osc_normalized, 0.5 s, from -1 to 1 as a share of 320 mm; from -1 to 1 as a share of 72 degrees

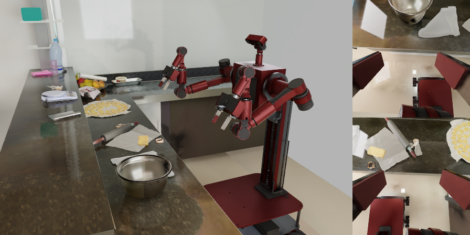R 544 -394 282, 55 -1 -84, 0 -100 1, 84. L 541 395 281, 54 0 -84, 0 -100 0, 83. Base. Head 4 42. Camera 1278 1625 831, -36 -87 -34, -92 38 0

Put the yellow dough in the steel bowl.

[0.000, 0.000, 0.000, 0.000, 0.000, 0.000, -0.78, 0.000, 0.000, 0.000, 0.000, 0.000, 0.000, -0.79, 0.074, -0.015, 0.000, 0.000, 0.000]
